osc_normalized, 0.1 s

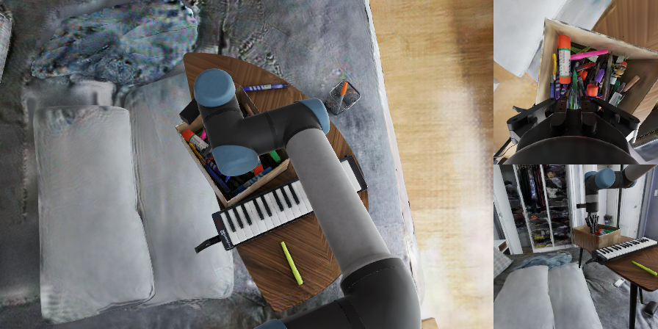R 660 166 100, -12 0 -99, 58 -81 -7, 17. Camera 362 194 1106, 23 -7 -97, -26 -97 0

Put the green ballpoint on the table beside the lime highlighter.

[0.000, 0.000, -0.005, 0.000, 0.000, 0.000, 0.59]
